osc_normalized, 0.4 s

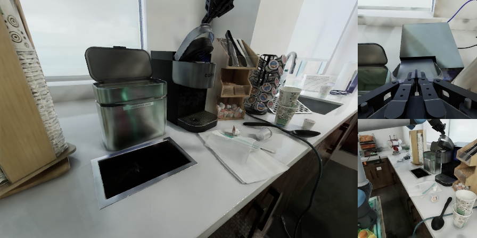R 706 64 432, 72 9 -69, 12 -99 0, 1. Camera 264 484 324, 73 -53 -42, -57 -82 5

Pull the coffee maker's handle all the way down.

[-0.099, -0.008, -0.074, 0.007, -0.054, 0.005, 1.00]
